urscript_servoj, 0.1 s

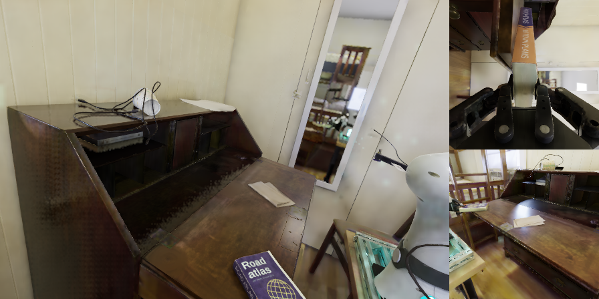R joints 114 64 -36 -113 -17 92 59, 250 240 -7, 44 -90 0, 0 0 100, 30. Camera 341 583 428, 32 -89 -32, -91 -39 17
servoj([1.9964, 1.1237, -0.6314, -1.9699, -0.2960, 1.6054, 1.0295])
rq_move(168)

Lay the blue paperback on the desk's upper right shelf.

servoj([2.0493, 1.0157, -0.6960, -2.0760, -0.3379, 1.6020, 1.0040])
rq_move(254)
